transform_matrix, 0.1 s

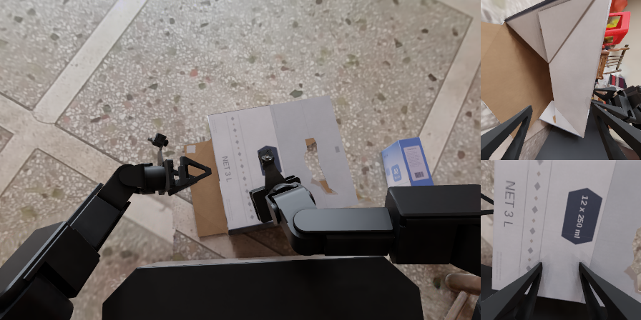R 332 -38 171, 27 9 -96, 30 -95 -1, 57. L 391 125 123, 9 -91 -41, 2 -41 91, 93. Camera 226 64 950, 23 -5 -97, -5 -100 4
right matrix: 0.916 0.298 0.269 0.332 0.284 -0.955 0.092 -0.038 0.284 -0.008 -0.959 0.171; gripper: 0.057
left matrix: 0.996 0.018 0.089 0.391 0.089 -0.410 -0.908 0.125 0.020 0.912 -0.410 0.123; gripper: 0.093

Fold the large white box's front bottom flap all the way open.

right matrix: 0.921 0.295 0.255 0.326 0.284 -0.955 0.082 -0.038 0.268 -0.003 -0.963 0.166; gripper: 0.056
left matrix: 0.993 0.026 0.114 0.393 0.116 -0.270 -0.956 0.122 0.006 0.962 -0.271 0.126; gripper: 0.100
